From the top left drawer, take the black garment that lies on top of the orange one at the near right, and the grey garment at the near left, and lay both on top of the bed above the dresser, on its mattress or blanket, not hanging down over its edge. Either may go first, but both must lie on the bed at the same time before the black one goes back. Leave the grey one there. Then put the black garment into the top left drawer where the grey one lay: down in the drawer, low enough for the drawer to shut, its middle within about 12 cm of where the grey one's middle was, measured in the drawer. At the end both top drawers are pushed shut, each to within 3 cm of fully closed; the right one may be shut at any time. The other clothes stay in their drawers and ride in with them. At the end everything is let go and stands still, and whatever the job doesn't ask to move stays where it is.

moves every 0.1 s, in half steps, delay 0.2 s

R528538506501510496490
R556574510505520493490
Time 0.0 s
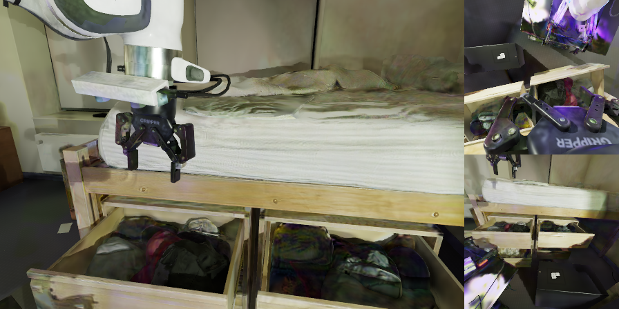C519 R464550354490600499409492540087e378467280

R581610512506530490481
R593630512506534488490
R595636513506536488481
R596634515506538488490
R594630518508538488480
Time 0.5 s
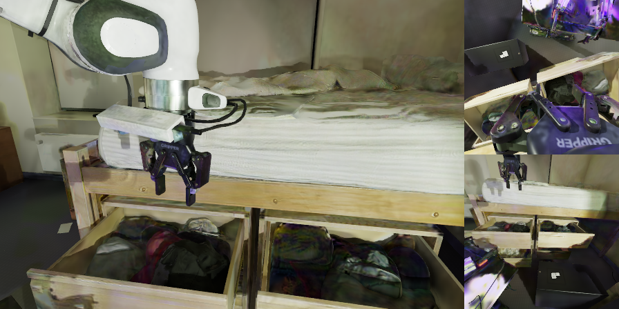C519 R478568356498600503416496554060e386465289

R595628519508538490489
R597628519508538488480
R598630517508538488489
R602630516508538488480
R604630517508538488489
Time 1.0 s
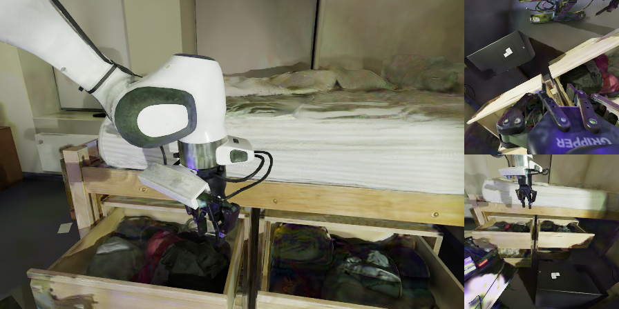C519 R493592360506599508429499571035e401466307

R611628518505538487480
R613630519505534487488
R612632522505532487480
R612636522505532487487
R601636520505526487485
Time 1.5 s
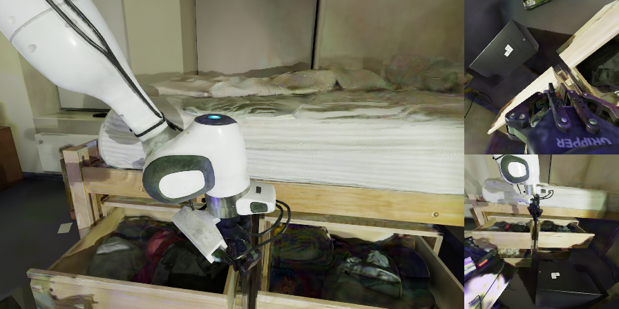C519 R508612362515598510447499584014e417473324

R589634521506520488492
R572630520504512491500
R560624521505506493500
R553618525505502493500
R547614528506500492500
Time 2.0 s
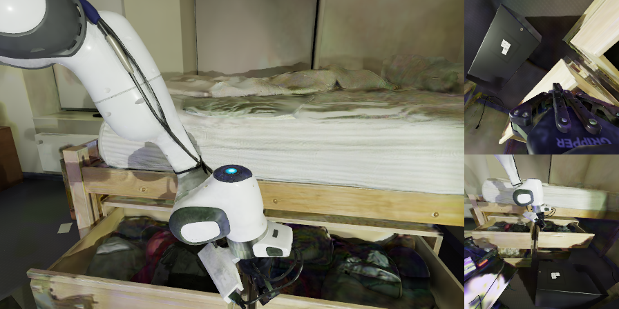C519 R521638364522597509458501591000e436491337

R543588535506498490500
R538562541506496490500
R533534546506494490500
R528514549506492490500
R524502550506492490500
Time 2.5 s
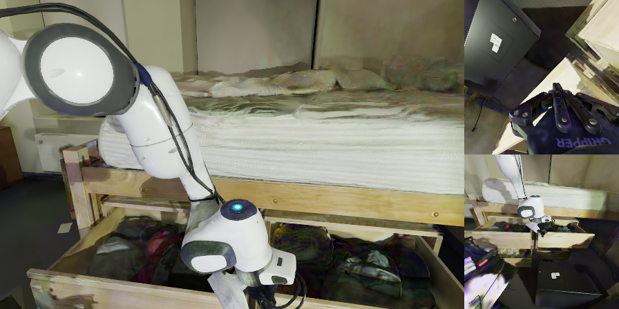C519 R525652369524596511457501590000e446503340

R521496547505492493500
R521496548504492491500
R520498551504492491500
R520500563506490488500
R522500579507488486500
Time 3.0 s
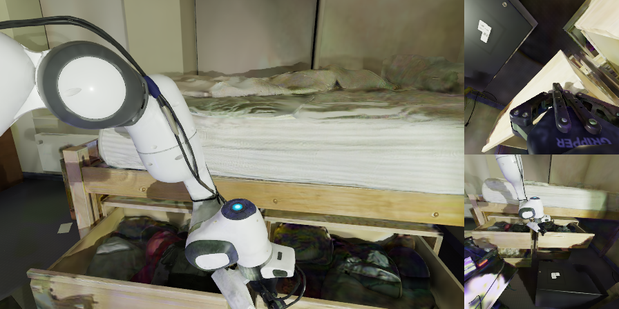C519 R527652377527595515453500588000e447507342

R525500601509486484500
R527500617510484481500
R529498635512484479500
R529498647514482478500
R531500655516482478500
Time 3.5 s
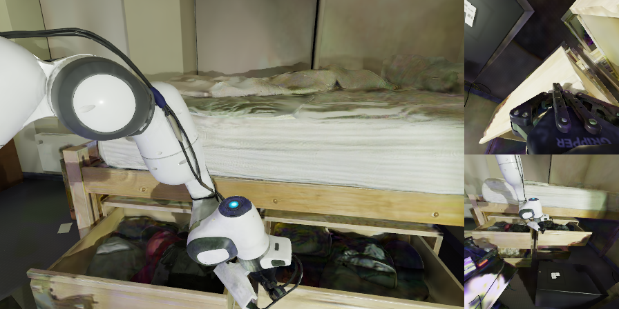C519 R530652391533592520448500586000e448511344

R534500656516480478500
R537500656515482476500
R539502653515482476500
R540502649515484476500
R539502645517484476500
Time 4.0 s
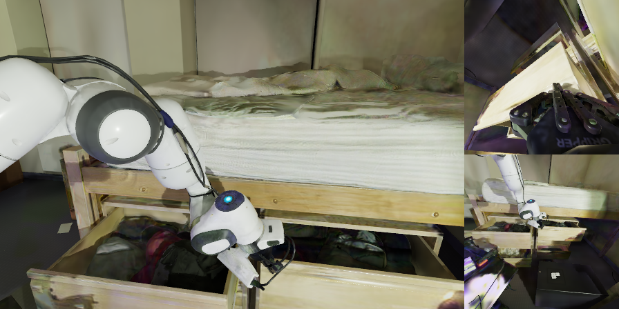C519 R534652419540585533439499579000e448523351

R539502643517486476500
R540502639519488475500
R538502633519490475500
R538502629517490476500
R535500617516492480500
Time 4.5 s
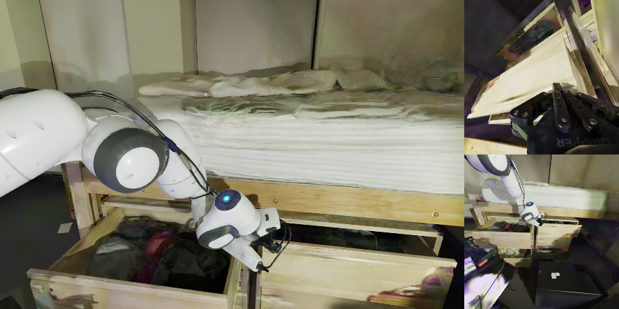C519 R537652440546578543433499574000e447536357

R533500609514492482500
R529500592513494485500
R526500578509494488500
R523500566508496490500
R522500561508496490500
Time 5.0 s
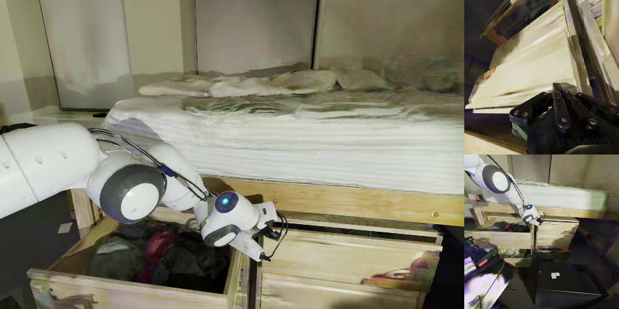C519 R541652457551570551429500571000e443553361

R516498545506496492500
R511500530505496495500
R506500519
R507498511
R504496509
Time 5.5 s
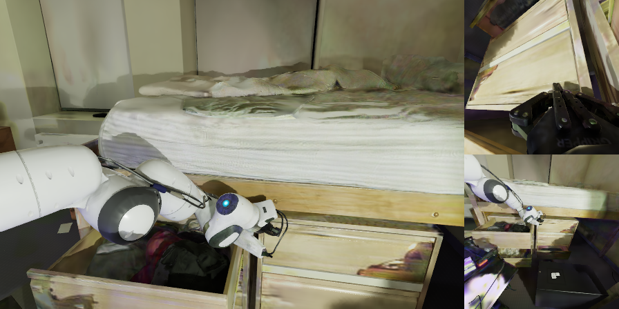C519 R543653464552566554428500570000e439564362

R504496509
R501498506
hold
hold
hold
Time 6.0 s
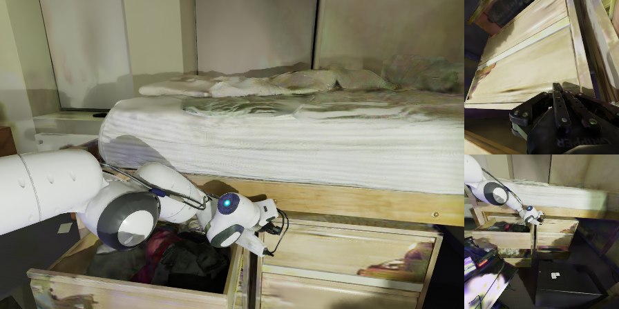C519 R543652465552566555428500569000e439566361

hold
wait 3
R495500489498502500500
R493500477497502503500
R485500462495504505500
R480496449495504505500
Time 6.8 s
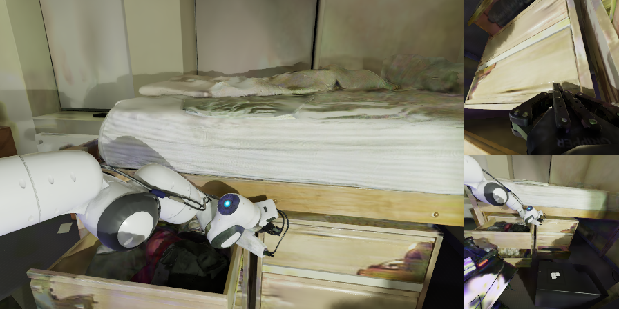C519 R543653464552566554428500569000e439565361

R469488437494506510500
R457482430492504512500
R441476423491504514500
R428468418489504517500
R410460412488504519500
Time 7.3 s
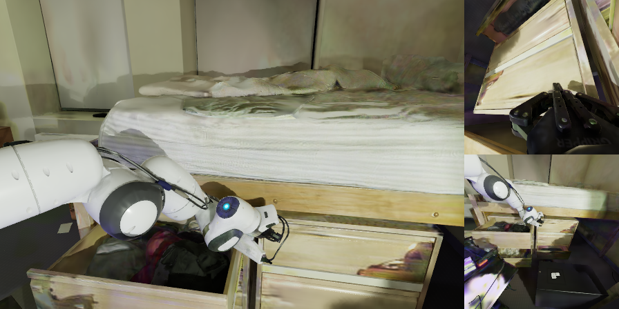C519 R542654455552569551432497573000e443555360

R396452405486506522500
R385432401487510525500
R379416400486514530500
R374396406487516532500
R369384409485516534500
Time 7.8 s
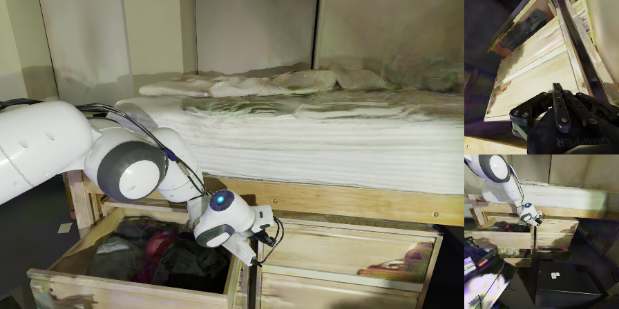C519 R532649444546577544437493577000e443533358

R352392417481516535514
R337402424480518537508
R320430440479518535521
R309452453479518535512
R307472464481516533526
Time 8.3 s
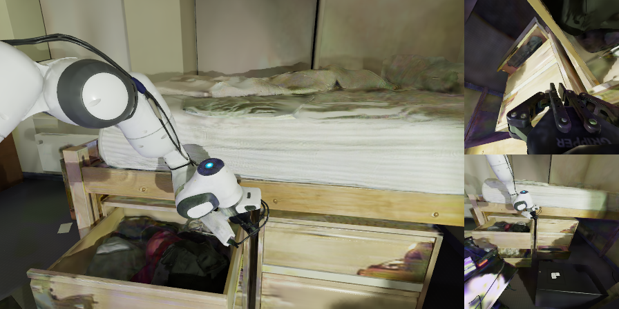C519 R510633435531590532447489584014e427506360

R312484467480516531517
R317490472482516531528
R323490472480514531523
R326488476480512531529
R328486475480512531520
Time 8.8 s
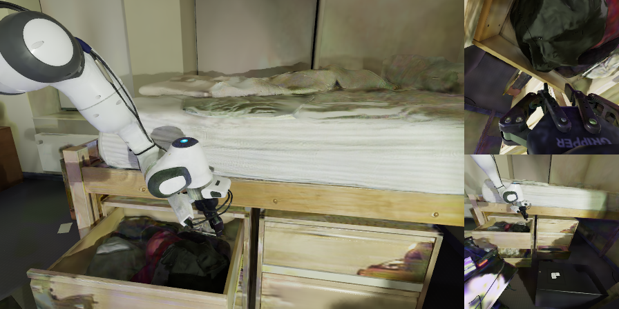C519 R481631434517597520457490590045e407495363

R374486477487508523511
R419486477493504514500
R459488474497500507500
R478490474
R480492476
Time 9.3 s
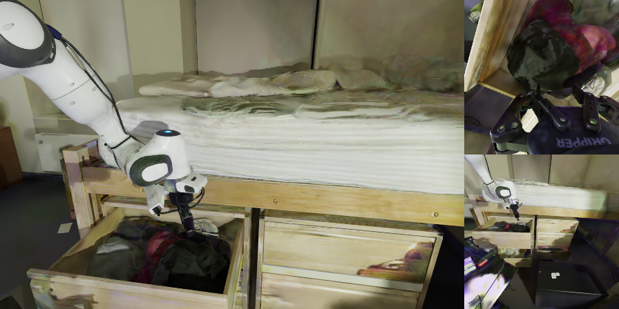C519 R463630434507599511464492593065e397491363

R476492483
R477492487
R480492494
R485494499
R492498502
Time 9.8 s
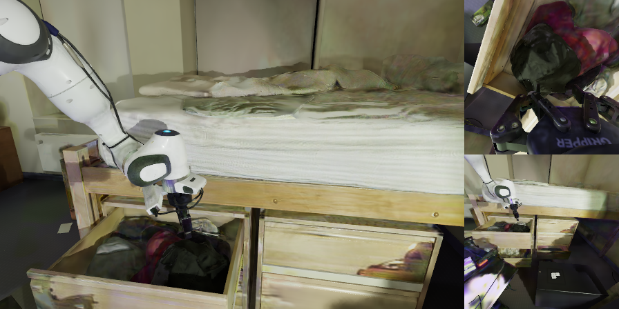C519 R461629431506599511464492593065e397489361

hold
R502504502
R504504501
R507504503
R507504503
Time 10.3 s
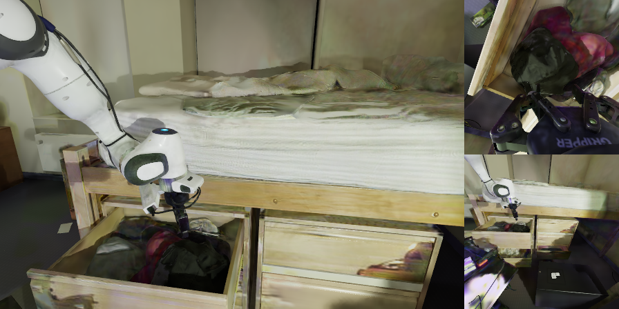C519 R459629431505599511463492593065e397488360

R507504503
R507504503
R507504503
R507504503
R505504503
R503504503
R503504505
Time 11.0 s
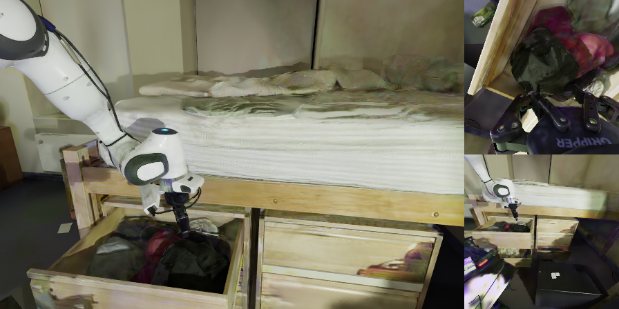C519 R460629431505599511463492593065e397488360

R501502506
R501502506
R501500506
R503500503
hold
